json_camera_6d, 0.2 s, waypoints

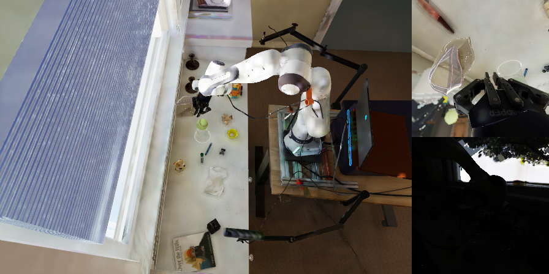R -50 -134 1546, -34 70 63, 71 63 -32, 18. Camera 1394, 0 -46 -89
{"arm": {"position": [-0.050, -0.134, 1.546], "rotation": [0.617, -0.344, 0.708, 0.712, 0.628, -0.315], "gripper": 0.018}}

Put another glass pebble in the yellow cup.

{"arm": {"position": [-0.014, -0.143, 1.531], "rotation": [0.659, -0.362, 0.659, 0.687, 0.647, -0.331], "gripper": 0.000}}
